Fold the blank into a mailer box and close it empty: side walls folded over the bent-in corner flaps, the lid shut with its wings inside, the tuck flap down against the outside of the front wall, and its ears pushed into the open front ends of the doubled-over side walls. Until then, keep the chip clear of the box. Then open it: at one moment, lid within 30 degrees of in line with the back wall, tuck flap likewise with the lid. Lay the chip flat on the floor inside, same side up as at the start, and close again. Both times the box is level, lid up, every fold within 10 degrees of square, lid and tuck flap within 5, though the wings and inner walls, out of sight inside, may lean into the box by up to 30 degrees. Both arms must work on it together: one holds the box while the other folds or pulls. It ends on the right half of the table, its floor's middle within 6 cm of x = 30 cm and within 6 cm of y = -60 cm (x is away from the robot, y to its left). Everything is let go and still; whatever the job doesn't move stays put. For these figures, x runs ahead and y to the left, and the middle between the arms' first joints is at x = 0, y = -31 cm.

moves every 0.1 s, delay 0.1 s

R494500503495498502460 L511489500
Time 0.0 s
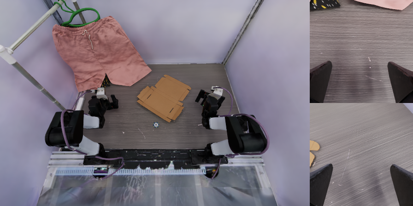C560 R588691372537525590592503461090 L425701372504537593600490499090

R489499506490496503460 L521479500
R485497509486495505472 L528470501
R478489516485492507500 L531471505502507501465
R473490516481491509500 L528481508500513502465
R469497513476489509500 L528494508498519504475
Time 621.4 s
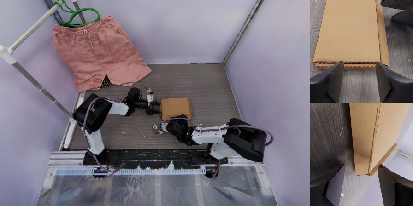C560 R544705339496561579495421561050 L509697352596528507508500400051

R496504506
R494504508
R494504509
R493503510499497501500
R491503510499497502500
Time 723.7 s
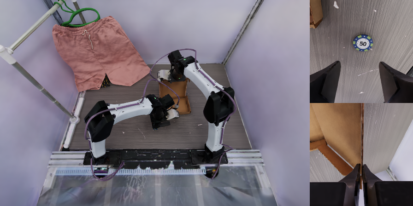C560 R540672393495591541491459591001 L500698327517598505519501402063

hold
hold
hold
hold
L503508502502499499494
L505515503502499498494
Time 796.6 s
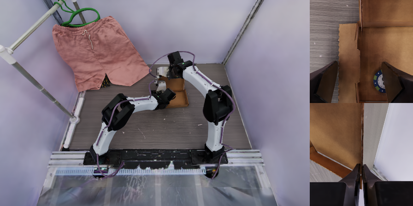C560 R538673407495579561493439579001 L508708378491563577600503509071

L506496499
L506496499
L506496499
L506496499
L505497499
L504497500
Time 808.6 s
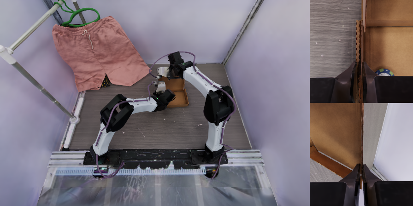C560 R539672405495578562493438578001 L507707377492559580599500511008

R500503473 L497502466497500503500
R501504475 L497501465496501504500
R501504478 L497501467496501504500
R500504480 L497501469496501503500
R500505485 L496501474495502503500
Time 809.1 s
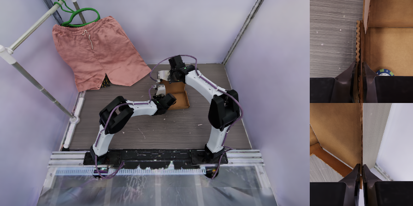C560 R539672398494578562493438578001 L508707371491558581599499512008

R499505486 L496501475495502504500
R499505486 L496500475495502504500
R499505485 L496500473495502504500
R500505484 L496500473495503504500
R500505485 L497500473495503504500
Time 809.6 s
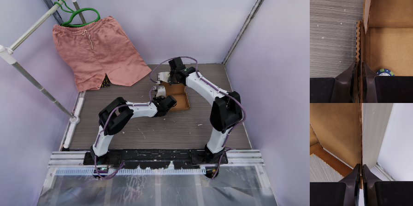C560 R539672395494578562493438578001 L508707369491558581599498512008

R500505488 L497500477495503504500
R500505490 L497500479495503504500
R500505491 L497500481495503504500
R500505492 L497500481495503504500
R500505492 L497500481495503504500
R500505492 L497500481495503504500
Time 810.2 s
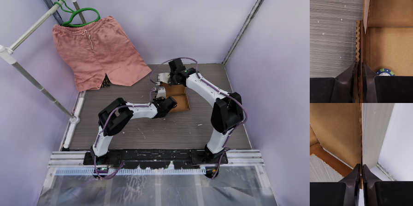C560 R539672394494578562493437578001 L508707367491558581599499512008

R500505493 L496500483496502504500
R500504495 L496499487496502503500
R500504497 L496499490497501502500
R501503499 L497499494
R501502500 L498499498
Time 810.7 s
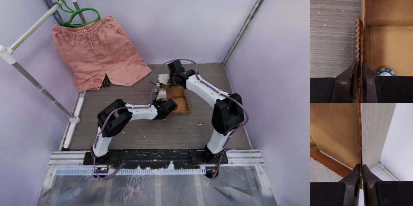C560 R539673392495578562495437578001 L508707363491561579600502510008

R501501500
L499499501
L499499502
L499499502
L499499502
L499499502
hold
L499499502
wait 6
L499499501501500501521
L499499501501500501521
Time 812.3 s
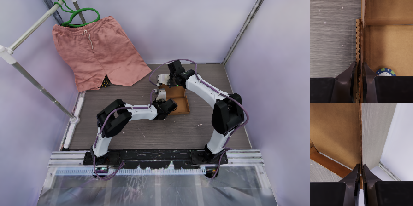C560 R539673392495578562494438578001 L507707362491562578600503510011

L500499502501500500517
L504497504
L504496504
L504496504
L504496504
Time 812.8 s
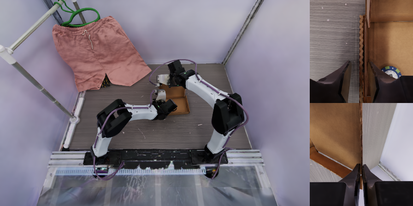C560 R539673392495578562494438578001 L506708361490562577599504510028

L504497504
L503497503
L502498502
hold
L499499500
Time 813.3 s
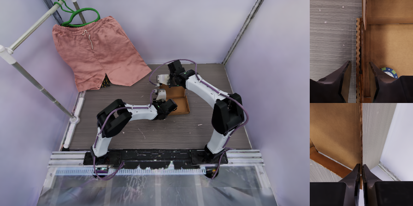C560 R539673392495578562494438578001 L507708362491562578600502509028

hold
L498495499499500501500
L497490497
L496486496499499502500
L496481495
L498470494
L502460493
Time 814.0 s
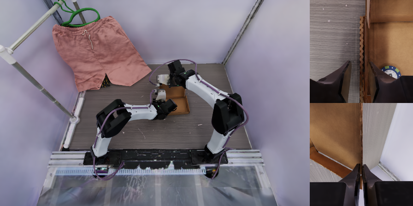C560 R539673392495578562494438578001 L505706361489563577599506509028

L506463496502500498500
L507471497502500497500
L506484498501499497500
L506491498500499497500
L509491490498500490472
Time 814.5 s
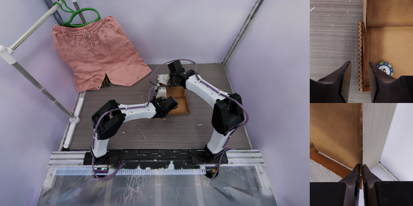C560 R539673392495578562494438578001 L507699360491562578600504509028

L512490483497501483472
L512490475495502478483
L512490471494503475500
L515490471494504473500
L517492471493504473500
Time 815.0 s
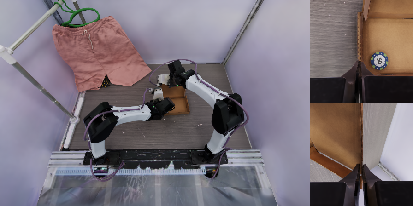C560 R539673392495578562494438578001 L507696354504565576599486508000

L520497474493504473500
L524500478493505473500
L525504480493505473500
L525505482493505473500
L522500487495504478500
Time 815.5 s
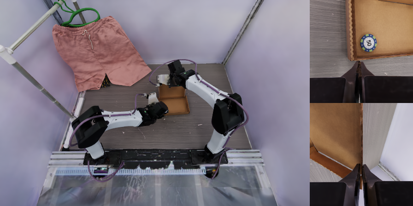C560 R539673392495578562494438578001 L510699346523567570592462506000

L520497490496503481500
L517495493496502483500
L513497492496502485500
L510500491496501487500
L509498493497501489500
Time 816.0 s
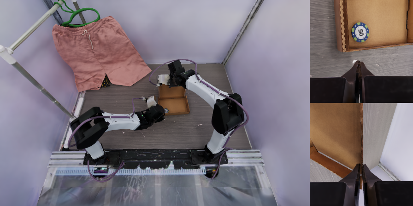C560 R539673392495578562494438578001 L513701342535566567586450505000

L506497495498501493500
L503497497498500496500
L502497497498500497500
L502498497498500497500
L502498497498500497500
L502498497498500497500
L502498497498500498500
L502498497498500498500
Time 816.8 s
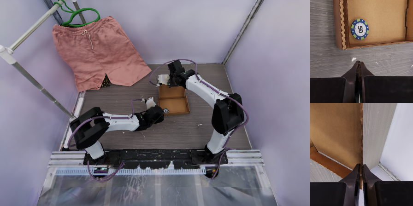C560 R539673392495578562494438578001 L513701342536566566585447506000

L502498497
L501499498
hold
hold
hold
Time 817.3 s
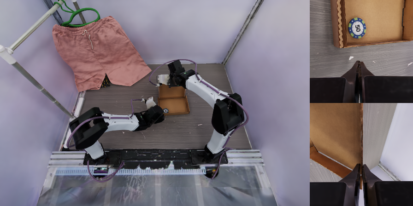C560 R539673392495578562494438578001 L514700341538566565584446506000

hold
hold
hold
hold
hold
